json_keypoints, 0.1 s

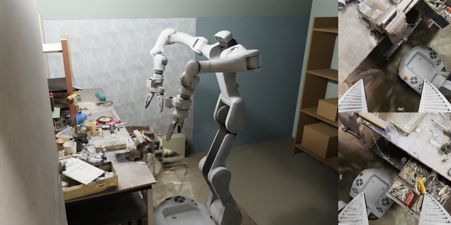R 273 -174 172, 21 15 -97, 58 -82 0, 119. L 296 277 170, 17 -20 -97, -77 -64 -1, 119. Base. Camera 841 1707 863, -32 -88 -34, -94 34 0
{"right": {"points": [247.9, -191.8, 287.7, 233.4, -117.7, 171.5, 313.3, -230.8, 171.9]}, "left": {"points": [275.9, 300.6, 285.8, 242.8, 232.5, 169.5, 349.9, 321.5, 170.3]}, "base": [0.0, 0.0, 0.000]}

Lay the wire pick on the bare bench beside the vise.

{"right": {"points": [247.8, -191.8, 287.6, 233.4, -117.7, 171.4, 313.4, -230.8, 172.0]}, "left": {"points": [275.9, 300.6, 285.8, 242.8, 232.5, 169.6, 349.9, 321.4, 170.3]}, "base": [10.4, -1.3, 0.001]}
